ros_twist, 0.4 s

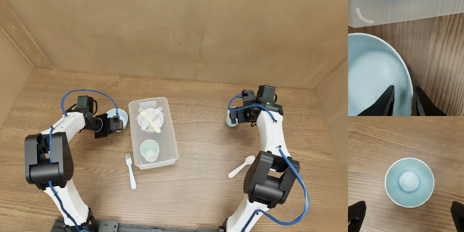R 488 -322 134, 44 10 -89, 22 -98 0, 92. L 412 245 41, 25 -42 -87, -96 -18 -19, 23. Camera 19 -40 924, 48 1 -88, 7 -100 2

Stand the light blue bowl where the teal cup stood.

right_twist: {linear: {x: 0.000, y: 0.000, z: 0.000}, angular: {x: 0.00, y: 0.00, z: 0.00}}
right_gripper: {position: 0.093}
left_twist: {linear: {x: -0.001, y: -0.001, z: -0.001}, angular: {x: -0.01, y: 0.00, z: 0.00}}
left_gripper: {position: 0.000}
